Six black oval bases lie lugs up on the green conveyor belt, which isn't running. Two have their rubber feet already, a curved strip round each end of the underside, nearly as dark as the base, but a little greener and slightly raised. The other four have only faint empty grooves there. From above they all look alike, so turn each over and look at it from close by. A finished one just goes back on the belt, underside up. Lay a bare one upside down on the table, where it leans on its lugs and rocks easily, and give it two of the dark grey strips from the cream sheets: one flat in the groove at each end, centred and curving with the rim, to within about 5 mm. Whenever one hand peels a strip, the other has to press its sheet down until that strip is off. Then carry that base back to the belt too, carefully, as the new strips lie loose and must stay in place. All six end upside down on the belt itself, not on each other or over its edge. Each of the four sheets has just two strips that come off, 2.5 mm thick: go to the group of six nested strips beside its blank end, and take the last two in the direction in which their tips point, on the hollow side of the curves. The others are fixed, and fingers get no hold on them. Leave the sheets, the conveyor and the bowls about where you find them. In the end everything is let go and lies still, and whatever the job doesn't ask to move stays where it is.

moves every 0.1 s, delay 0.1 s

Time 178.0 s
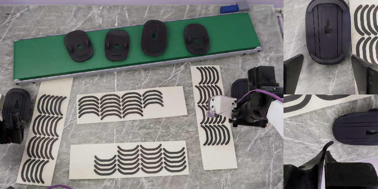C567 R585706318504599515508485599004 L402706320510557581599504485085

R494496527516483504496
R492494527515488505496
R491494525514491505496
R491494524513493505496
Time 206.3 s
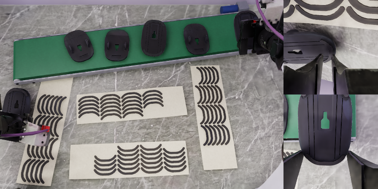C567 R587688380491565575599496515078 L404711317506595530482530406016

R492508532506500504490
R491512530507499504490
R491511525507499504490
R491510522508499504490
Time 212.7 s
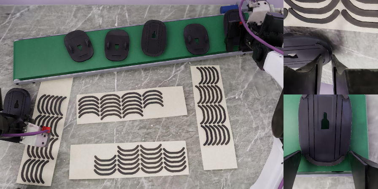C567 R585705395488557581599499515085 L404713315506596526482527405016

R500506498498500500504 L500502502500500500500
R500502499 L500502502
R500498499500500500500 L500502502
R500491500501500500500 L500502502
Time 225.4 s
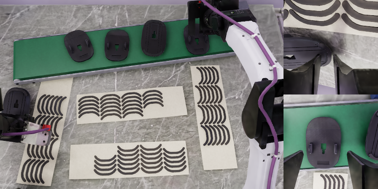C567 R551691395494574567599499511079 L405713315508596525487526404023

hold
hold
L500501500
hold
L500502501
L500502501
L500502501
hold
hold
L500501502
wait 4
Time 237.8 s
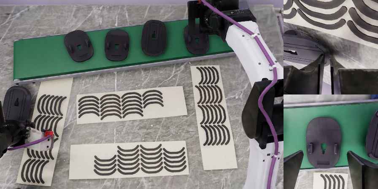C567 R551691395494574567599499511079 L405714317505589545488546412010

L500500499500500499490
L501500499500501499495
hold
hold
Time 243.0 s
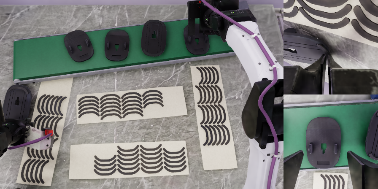C567 R551691395494574567599499511079 L404714318504588546488547412004

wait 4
L500501499500500500514
L500501499500500500508
L500501499500500500507
hold
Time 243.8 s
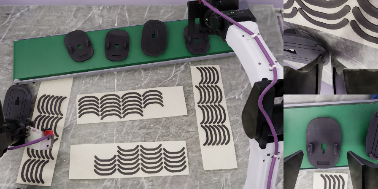C567 R551691395494574567599499511079 L405714317505589546488546412014

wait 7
L500499500
L500498499
L500494498
L500491497501500501500
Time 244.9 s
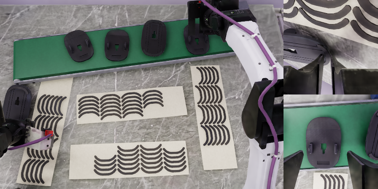C567 R551691395494574567599499511079 L405714318505588547488547413013

L501485498499500501506
L501480500498501501506
L501476509495501501505
L502470519494501501500
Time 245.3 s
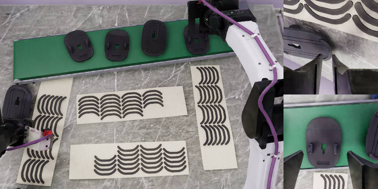C567 R551691395494574567599499511079 L405710317504588548488548413018

L504471529490502501500
L504478531486502501500
L501488520487500502500
L501491519487500502500
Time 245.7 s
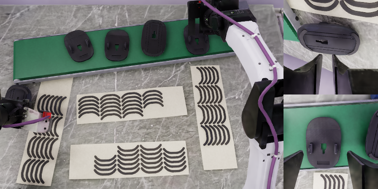C567 R551691395494574567599499511079 L407701328507590544484544412018

L501491517487500502500
L500491518489500502500
L500494518491500503500
L499499512491500503500
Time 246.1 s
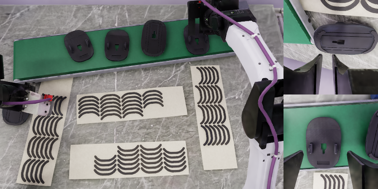C567 R551691395494574567599499511079 L408697336508593537483537409018

L500500514492500503500
L499500510494499503500
L498501507495499503500
L498503506496499502500
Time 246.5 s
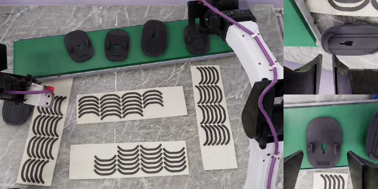C567 R551691395494574567599499511079 L408698340507594532482533407018

L498504508496499502500
L498505508497499502500
L498505507498499503500
L498505507
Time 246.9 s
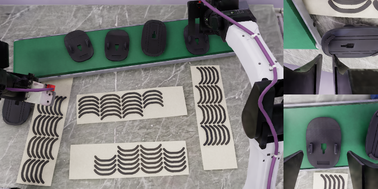C567 R551691395494574567599499511079 L408700341508595530482531407018

L498503508
L498503506
L498503505
L498502504
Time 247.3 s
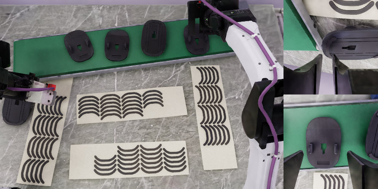C567 R551691395494574567599499511079 L408701342507595530482531407018

L498502503
L498503502498499502500
L498503502498499502500
L498502502
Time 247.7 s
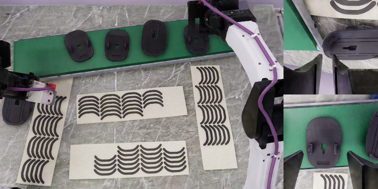C567 R551691395494574567599499511079 L408701343507595530482530406018

L499498503
L499496503
L499497501
hold
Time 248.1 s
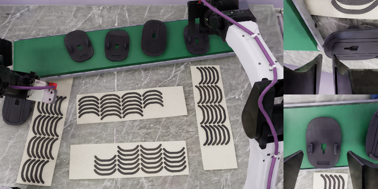C567 R551691395494574567599499511079 L408701344505595530482530406018

L500500498
L500500498
hold
hold
hold
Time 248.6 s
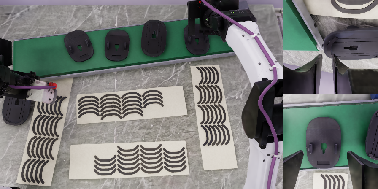C567 R551691395494574567599499511079 L408701343505596529482529406018

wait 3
L500501501
L500502501
L500505503
L501507504
L500509504499501500500
L500509504
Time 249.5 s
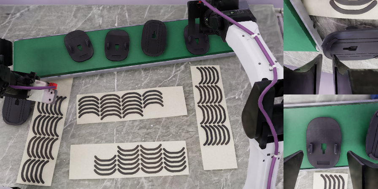C567 R551691395494574567599499511079 L408702343505596528482528406018

L500508504
L500507504500501500500
L500507504
L500507503
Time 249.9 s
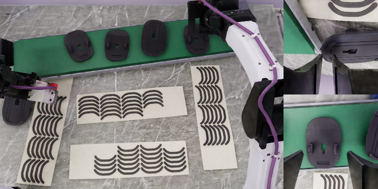C567 R551691395494574567599499511079 L408704343505596526482527405018

L500504503
L500502504
L500502504
L500502503
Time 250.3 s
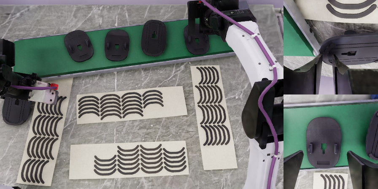C567 R551691395494574567599499511079 L408705343505597526482526405018

L500502503
L501502501
L501502500
L501502499
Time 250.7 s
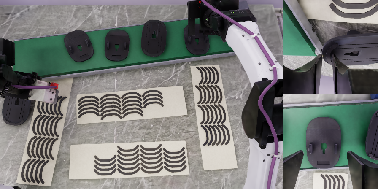C567 R551691395494574567599499511079 L408705344505596527482527406018

L501502498
L501502498
L501502498
L501502498
L501502498
L501502498
L501502498
L501502498
L501501498
hold
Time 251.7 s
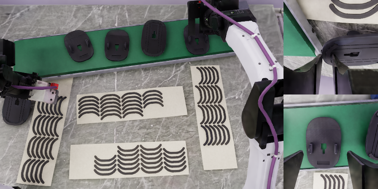C567 R551691395494574567599499511079 L408705344505596527482527406018

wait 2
L500500500500500499494
L500500500500500500494
L500500500500500500493
L500500499500500500494
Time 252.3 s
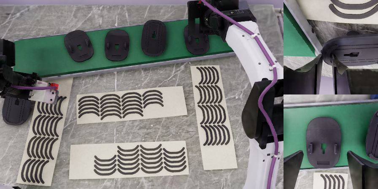C567 R551691395494574567599499511079 L408705344505596527482527406017

L500501499499500500492
L500501499499500499493
hold
hold
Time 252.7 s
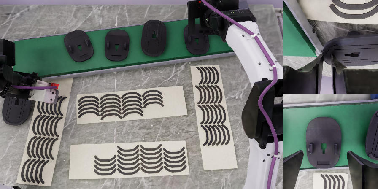C567 R551691395494574567599499511079 L408705345505596527481528406014

L500501499499500500486
hold
hold
L500501498
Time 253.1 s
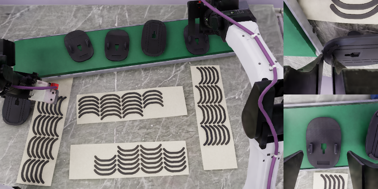C567 R551691395494574567599499511079 L408705345505596527481528406013

L500501498
hold
L500500498
L500499498
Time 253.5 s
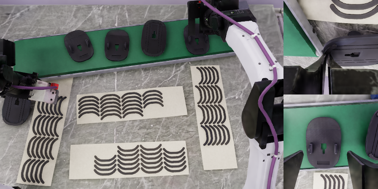C567 R551691395494574567599499511079 L408705345505596527481528406004

L501498500500500499496
L501497501501500499496
L501497503502500498496
L502497505503500498496
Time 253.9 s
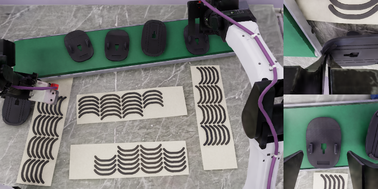C567 R551691395494574567599499511079 L408705344505596527481527406004

L502497505503500498496
L501497505503500499496
L501497505
L501497505503500499496
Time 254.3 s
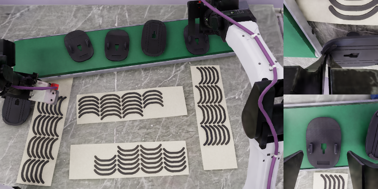C567 R551691395494574567599499511079 L408705344506596527481527406004

L501497505
L501497505503500499496
L501497505
L500497504
L500497503
L499498502
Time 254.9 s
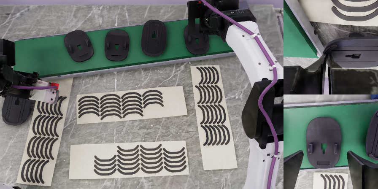C567 R551691395494574567599499511079 L409705345507596528481529406004

L499498501
hold
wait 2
L499498500500499500514
L499499499500499500508
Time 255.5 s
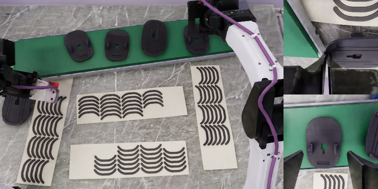C567 R551691395494574567599499511079 L409705346507596529481530406005

L500499500500499500507
L500499500
L500499500
L499499500
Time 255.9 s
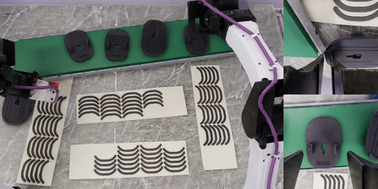C567 R551691395494574567599499511079 L409705346507596529481530406012

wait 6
L500498500
L500498499
L499495499
L499492498501500501500
L499483499504500501508
L499475500507500501508
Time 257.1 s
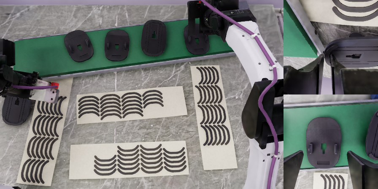C567 R551691395494574567599499511079 L409705345507596529482530406013

L498471499509497499506
L498472497509495497500
L499482492507489492500
L499492488505485487500
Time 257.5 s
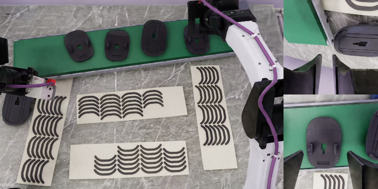C567 R551691395494574567599499511079 L408695346507592539485540409020

L501501484504482483500
L501503485504481480500
L502503488506480479500
L503500491507479479500
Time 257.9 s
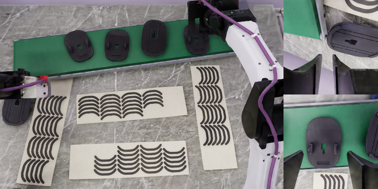C567 R551691395494574567599499511079 L406693341511589543507543410020

L503501491508479479540
L504500492508479479540
L503500492508479479540
L503500494508479479528
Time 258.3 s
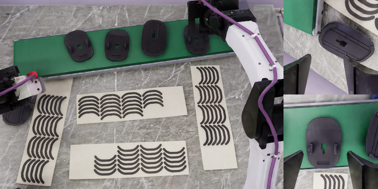C567 R551691395494574567599499511079 L405693336517585551534543417061

L503500494508479479523
L502500494509480478511
L502500494509480478500
L502499494509480479500
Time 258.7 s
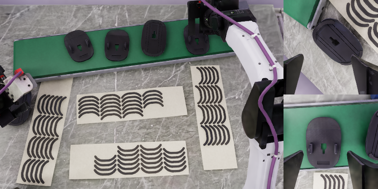C567 R551691395494574567599499511079 L404694332519579559560538430085

L503499495509480479500
L503499495509480479500
L501499495509480479500
L500499495509480479500
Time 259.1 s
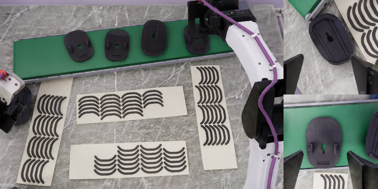C567 R551691395494574567599499511079 L404694327519572567580529447085

L501500496509480479500
L501500496509480480500
L501504497509482482500
L500508498508485484500
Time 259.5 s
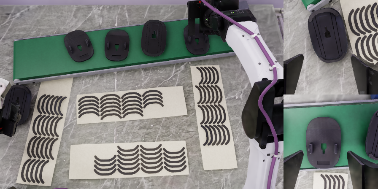C567 R551691395494574567599499511079 L403695323515565575594515468085

L500514501507490489500
L501515505506495493500
L501514507506498496500
L500509508505500498500
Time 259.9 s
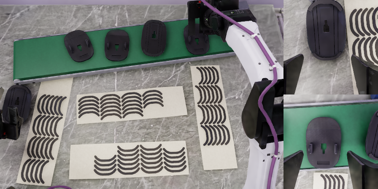C567 R551691395494574567599499511079 L403700321513561578598504481085

L499508508505500499500
L500508507504501500500
L500509506504501500500
L500511505503502500500
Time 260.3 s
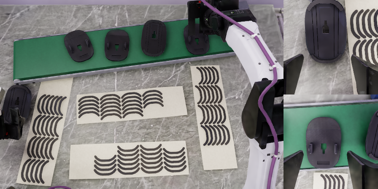C567 R551691395494574567599499511079 L403703322513560579598503482085

L500508505503502500500
L500507505503502501500
L500505505503502501500
L501505504503502501500
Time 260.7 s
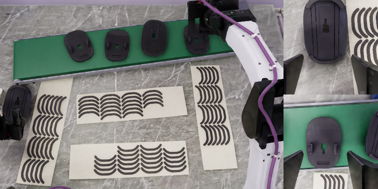C567 R551691395494574567599499511079 L403705322513559580598503482085

L500504504
L501503503
L501503503
L501503503
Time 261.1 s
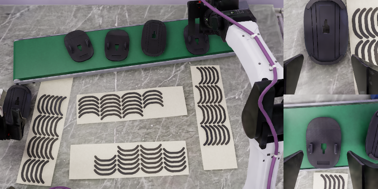C567 R551691395494574567599499511079 L403705323513559580598504482085

L501503502
L501501502
hold
hold
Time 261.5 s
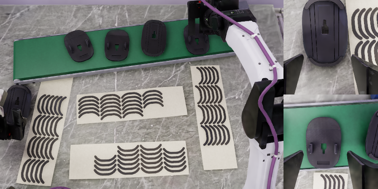C567 R551691395494574567599499511079 L403706323514558581598503481085

hold
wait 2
R499501500501500501500 L499502499498499500500
R498502501502500501500 L498504498
R496505501503500501500 L497508498496498500500
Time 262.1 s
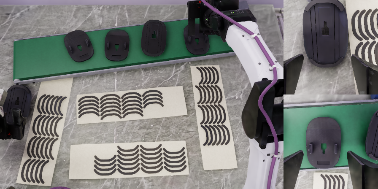C567 R551692395493574567599499511079 L403706323514557581598504481085

R495505501504500501500 L495510497495497500500
R494504502504500501500 L495513498495497500500
R493500504505500501500 L494513499495497500500
R493498504504500501500 L494511500496497501500
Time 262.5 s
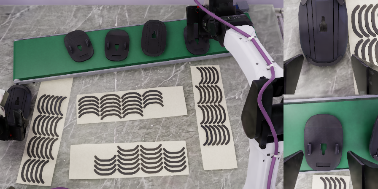C567 R551696394493574567599499511079 L403709323515560578598500481085

R495499503503501501500 L493508501497498502500
R497503502 L493503502499498503500
R498508500500501500500 L493501502500498503500
R499512499498501500500 L493499502500498503500
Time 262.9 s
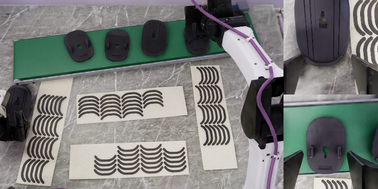C567 R550697395493573568599499511079 L403712322516563576598498481085

R499515499 L494499501500498503500
R499515500 L494500500500498503500
R499519499 L494499500500498503500
R499522499497501500500 L495500500500498502500
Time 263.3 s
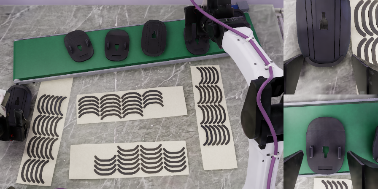C567 R550697395493573568599499511079 L403712323515562577598499482085

R499523498496501499500 L497500500
R499523499497501499500 L498500500
R499522499
R499519499
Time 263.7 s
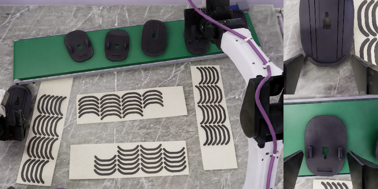C567 R550700395493574567599499511079 L402712323513563577599501483085

R499519499
R499518499
R499517500
R499517499
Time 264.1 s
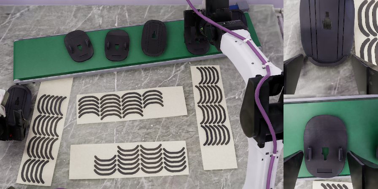C567 R550701395493573568599499511079 L402712323513563577599501483085

R499516499
R499515498
R499515498
R499515498
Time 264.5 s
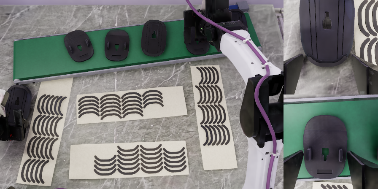C567 R550702395493573568599499511079 L402712323513563577599501483085

R499514498
R500509499
R501503500
R502502500
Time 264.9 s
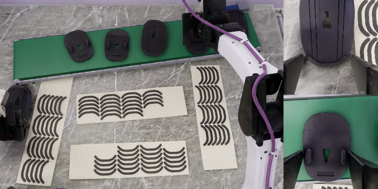C567 R549705395493574567599499511079 L402712323513563577599501483085

R502502500
R501502500
R501502500
R501502500
R501502500
R501502500
R501502499
R501502499
R501502500
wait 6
R501501499499500500470 L501499503
R501501499499500500470 L501498505502502500500
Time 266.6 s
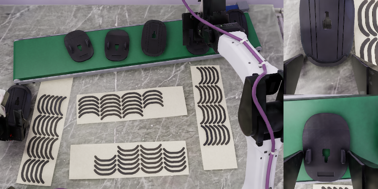C567 R549705395493574567599499510075 L402712323513563577599501483085

R501501499499500500478 L501498507503502499500
R499502498498499501486 L502498508504503499500
R500502498498499501486 L502499507503503499500
R500502498498499501486 L502500504
